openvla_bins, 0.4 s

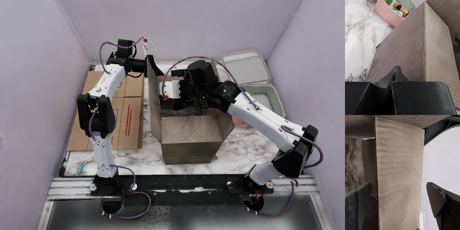R 27 -111 724, -64 -18 75, -6 -96 -28, 88. L -42 -180 813, 98 5 19, 16 33 -93, 0. Camera 854, 0 -49 -87

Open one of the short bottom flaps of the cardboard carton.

129 110 108 134 121 132 255 128 128 128 128 128 128 0
